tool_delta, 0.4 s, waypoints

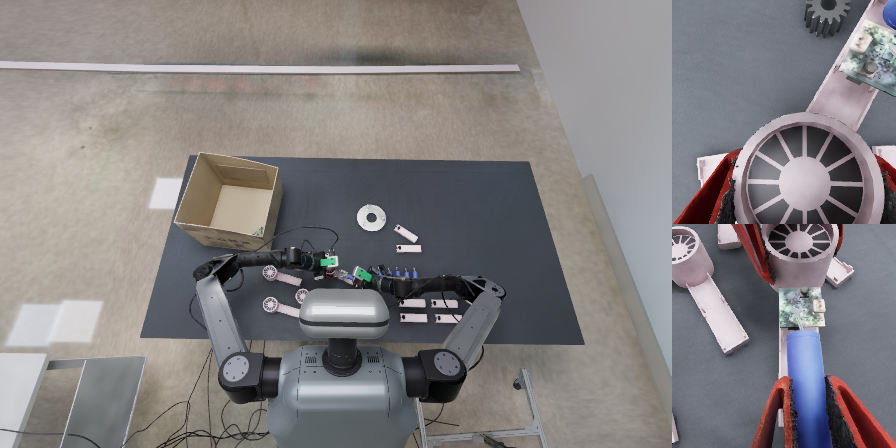R 99 1132 240, -64 71 29, 42 0 91, 19. L -8 1159 290, 56 82 6, 9 1 -100, 58. Camera 1246, 1 92 39, 100 -2 0

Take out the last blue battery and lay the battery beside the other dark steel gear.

R501500499500500500481 L485405490529500458460
